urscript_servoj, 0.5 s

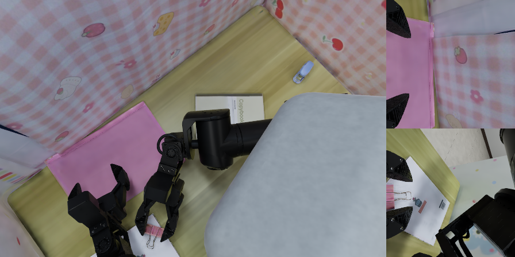R joints -17 -13 59 -100 10 17 70, 157 200 99, -47 73 -50, 84 54 -1, 44. L joints 33 11 3 -139 9 46 -3, 381 220 101, 81 -14 -57, -17 -99 0, 92. Camera 167 58 886, 17 -14 -97, -64 -77 0
servoj([-0.2990, -0.2330, 1.0227, -1.7520, 0.1686, 0.3024, 1.2135]) # right
rq_move(133) # right
servoj([0.5819, 0.1861, 0.0489, -2.4296, 0.1605, 0.7992, -0.0482]) # left
rq_move(0) # left

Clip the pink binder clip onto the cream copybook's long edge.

servoj([-0.3441, -0.2303, 1.0643, -1.7208, 0.1396, 0.2865, 1.1965]) # right
rq_move(135) # right
